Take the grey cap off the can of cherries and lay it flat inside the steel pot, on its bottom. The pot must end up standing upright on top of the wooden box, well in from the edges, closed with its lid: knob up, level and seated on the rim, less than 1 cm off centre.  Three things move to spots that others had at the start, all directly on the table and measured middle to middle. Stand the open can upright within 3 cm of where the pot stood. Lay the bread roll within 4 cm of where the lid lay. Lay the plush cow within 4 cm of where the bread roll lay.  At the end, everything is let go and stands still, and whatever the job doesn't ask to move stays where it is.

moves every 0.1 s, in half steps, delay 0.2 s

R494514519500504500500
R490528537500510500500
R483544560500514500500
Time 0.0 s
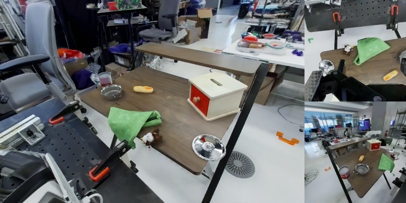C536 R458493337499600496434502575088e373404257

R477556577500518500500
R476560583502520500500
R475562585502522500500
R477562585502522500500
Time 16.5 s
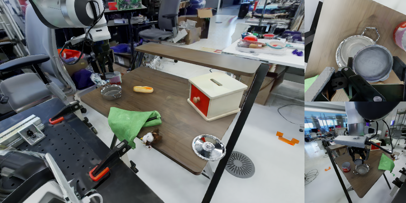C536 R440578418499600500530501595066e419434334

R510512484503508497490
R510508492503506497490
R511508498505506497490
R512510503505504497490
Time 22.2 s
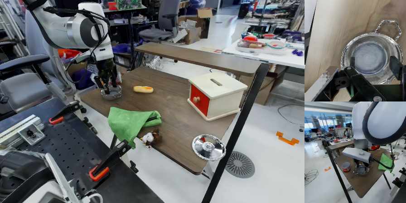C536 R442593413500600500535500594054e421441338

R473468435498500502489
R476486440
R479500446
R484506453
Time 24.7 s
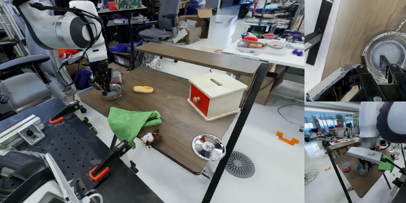C536 R439591404500600500535500594028e419436336

R492520480500500500475
R492522482500502500485
R493518484500500500495
R494506490
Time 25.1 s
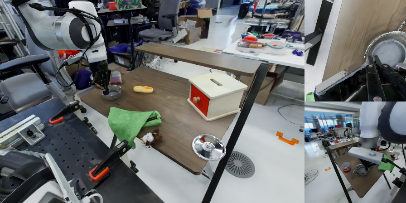C536 R439592403500600500535500594003e419436336

R495494497
R498486500
R500486500
R502486500
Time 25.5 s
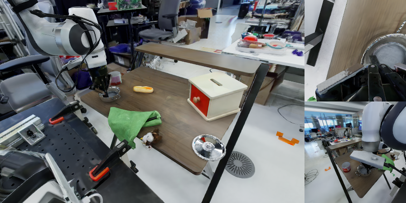C536 R438596402500600500535500594000e419438337

R500488498
R501490496
R499472496
R499452496
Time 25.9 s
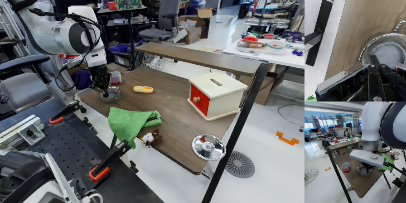C536 R438594402500600500535500594000e419437336

R508416493
R517384487
R544372479
R568370468
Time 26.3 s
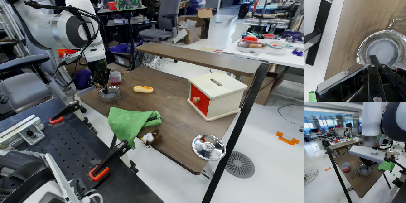C536 R439588403501600501536498593000e418433333

R584398461495498503500
R587426460495496505500
R582452463497496505500
R552476477497494505500
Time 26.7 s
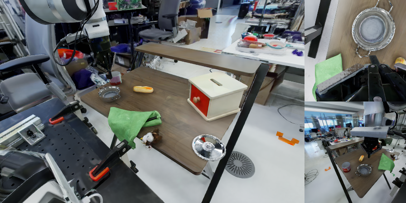C536 R449569400502600501537498593000e417422324

R553486481497494505500
R559488484497494505500
R575484484499496506500
R566486490499496506500
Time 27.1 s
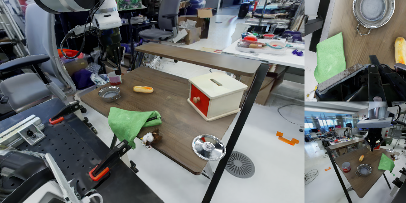C536 R460564395502600500537499593000e419420318

R574486490499496504500
R578488490497494503500
R587488488497494503500
R571492493497496503500
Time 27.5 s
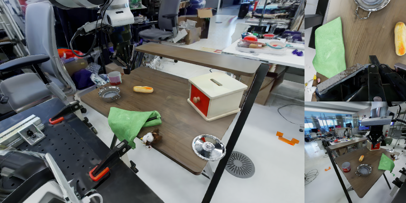C536 R469562392501600501537499593000e422419317

R577496492497496505500
R582498491497496505500
R594500490497494505500
R579506495499494504500
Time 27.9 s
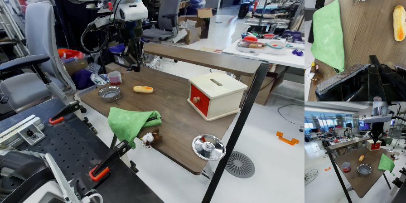C536 R480559389502600500537499593000e425420314

R583508494499496504500
R586510492499496506500
R596506490497496505500
R581508495497496505500
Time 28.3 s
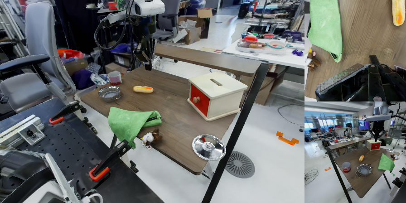C536 R491557386502600501537499593000e428421313

R585508494497496503500
R587508494499494506500
R598508491499494506500
R581510493499496506500
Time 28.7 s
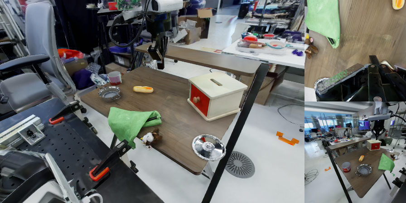C536 R502555383502600500537499593000e432423313

R586510492499496504500
R590510491499496504500
R599508489499494506500
R583512494499496506500
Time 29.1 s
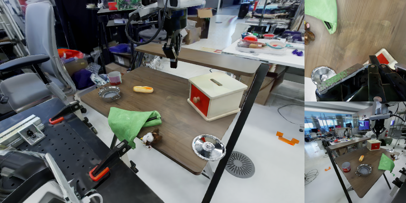C536 R513553380502600500537499593000e436425312

R588514491499496506500
R592516491499496506500
R603516490499496506500
R588518493499496504500
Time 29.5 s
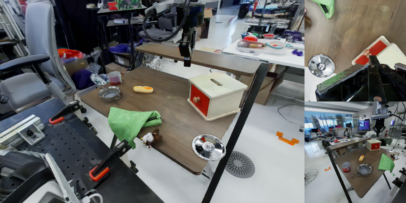C536 R524552377502600500537499593000e440429312

R592524491499496504500
R592528491499496504500
R594530492499496506500
R586530492499496506500
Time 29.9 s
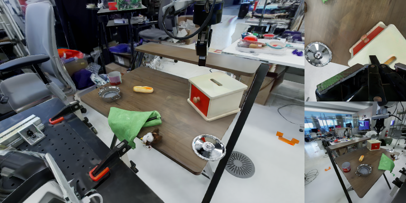C536 R535551375502600500537500593000e445434312

R569542495501496504500
R553552499501496504500
R541556501499496504500
R533552501499496504500
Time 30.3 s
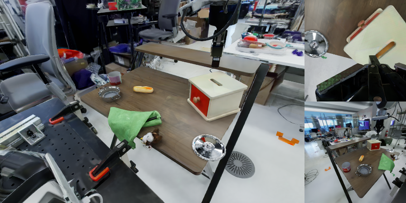C536 R544552373501600500537500593000e450441313

R527546500499496504500
R523542497499496504500
R519538496
R519538496
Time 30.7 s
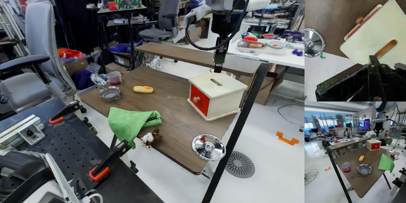C536 R547557374501600500537500593000e452445314

R517538496
R517536496
R517532496
R519528496
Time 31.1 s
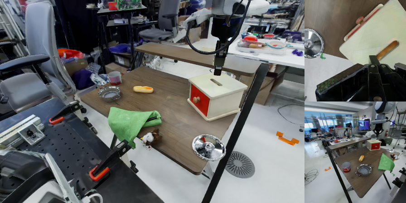C536 R547560374501600499537501593000e453447314

R519524496502496502528
R519522496502496502528
R519522496502496502526
R519524496502496502516
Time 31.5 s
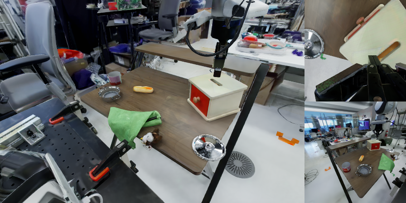C536 R547561374500600499537501593007e454448314

R517520498502498502507
R512514501
R507504506
R501496506
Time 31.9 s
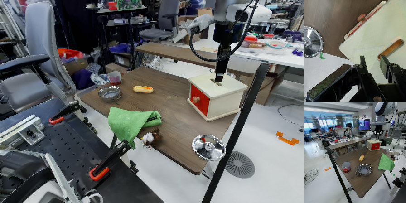C536 R549563373500600499535501594029e455450314

R496492507
R495492503
R496496499
R497498495
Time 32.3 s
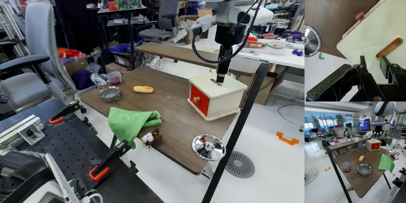C536 R550564373500600500535500594029e456452314

R497498495
R497498495
R495498497
R494498499
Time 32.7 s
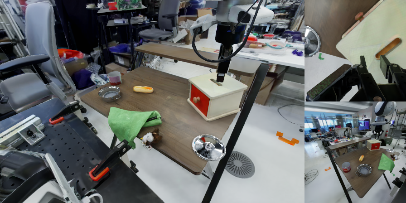C536 R550564374499600500535500594029e456452314

R494498499
R495498497
R497498497
R497498497
R497498497
R497498497
R497498497
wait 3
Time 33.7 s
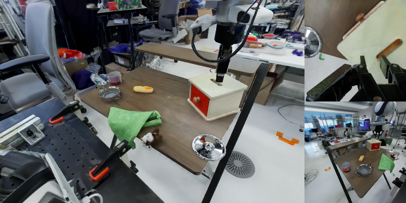C536 R549564373499600500535501594029e456452314

hold
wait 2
R487490505
R472478508
R443478516
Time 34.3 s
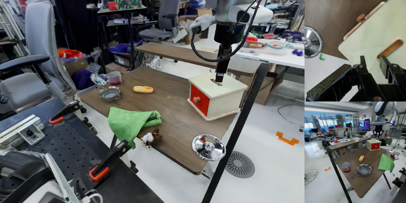C536 R549563373499600500535501594029e455451314

R422482522
R411488522
R404498520
R400504515
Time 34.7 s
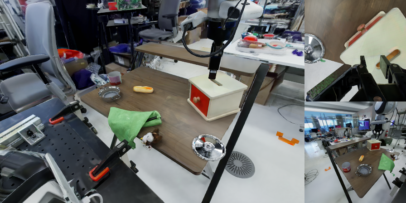C536 R542561375498600500535501594029e452445314

R401506513
R429504507
R431504507
R428506511
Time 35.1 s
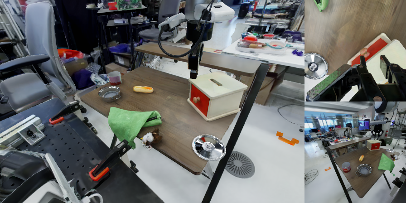C536 R527562379498600499535501594029e446438315

R419508515
R438506513
R435506517
R433506516
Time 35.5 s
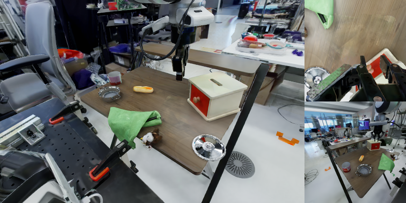C536 R516564380498600499535502594029e442433316

R422508518
R441504516
R437504517
R435504518
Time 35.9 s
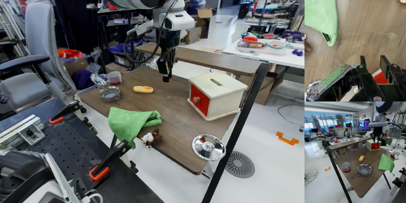C536 R505566383498600499535502594029e437430317

R424508520
R443504516
R441504518
R438504519
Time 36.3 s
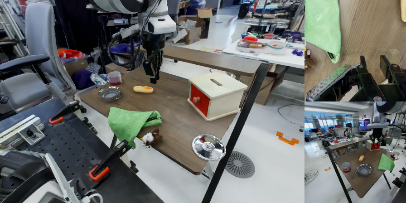C536 R493568385497600499535502594029e433428318

R427508523
R447504519
R442504522
R440504522
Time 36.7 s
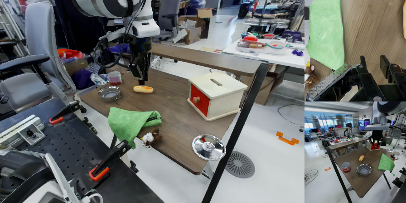C536 R482570387497600499535502594029e430426319

R429508523
R446504521
R442506522
R440506524
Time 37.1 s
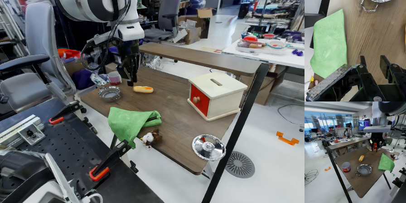C536 R471572389497600499535502594029e426425321

R430508528
R448504523
R443508525
R441510526
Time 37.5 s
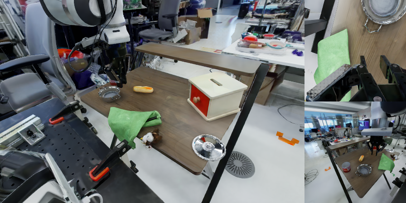C536 R460574391497600499535502593029e422424323

R432514528
R449510526
R453514527
R464516525
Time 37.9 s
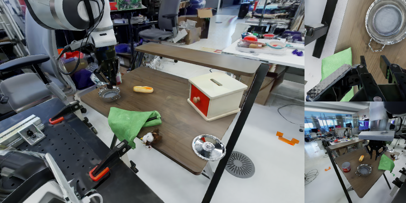C536 R449577393498600499535502593029e418424325

R468518524
R472520525
R478522526
R487520524
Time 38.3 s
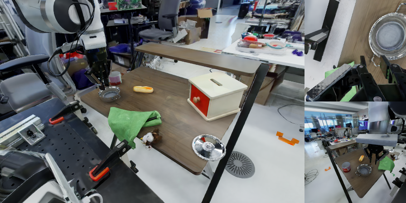C536 R442578394498600499535502593029e415424326

R495522523
R499524522
R501524523
R501526523
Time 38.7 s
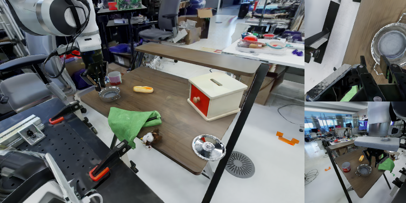C536 R438580395498600499535502593029e414425328

R501526523
R503524523
R507520524
R509514524
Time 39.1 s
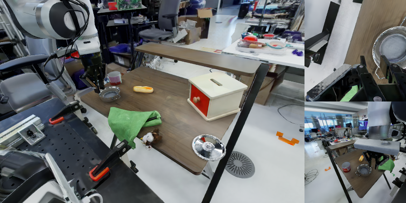C536 R436582395498600499536502593029e414426329

R511512525
R513510525
R513510525
R512510521
